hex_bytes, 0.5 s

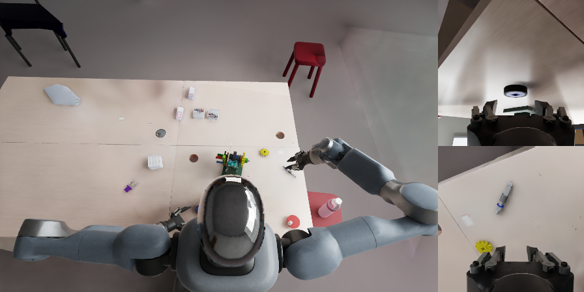R 351 1110 570, -39 89 24, -37 9 -92, 35. L -106 1207 357, 67 50 55, -63 0 77, 64. Camera 1247, 1 85 52, 100 -1 0

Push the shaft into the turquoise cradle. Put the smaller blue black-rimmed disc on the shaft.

A7873F975883779AB4AAC8008008008008008005E1
